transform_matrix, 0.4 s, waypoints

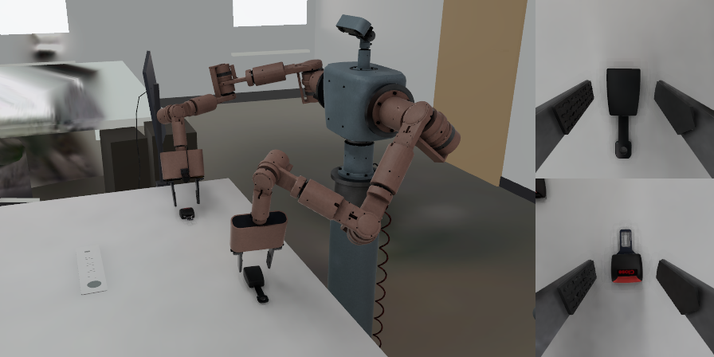R 558 -233 57, 2 37 -93, 100 -4 0, 75. L 479 291 56, -4 -37 -93, -100 10 0, 76. Camera 943 1679 850, -32 -88 -34, -94 34 0
right matrix: 0.039 0.999 0.019 0.558 0.927 -0.044 0.372 -0.233 0.372 0.003 -0.928 0.057; gripper: 0.075
left matrix: -0.090 -0.995 -0.040 0.479 -0.923 0.098 -0.373 0.291 0.375 0.003 -0.927 0.056; gripper: 0.076

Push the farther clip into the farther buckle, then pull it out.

right matrix: 0.016 1.000 0.012 0.557 0.928 -0.019 0.372 -0.233 0.372 0.005 -0.928 0.017; gripper: 0.076
left matrix: -0.094 -0.994 -0.052 0.479 -0.922 0.107 -0.373 0.290 0.376 0.013 -0.926 0.019
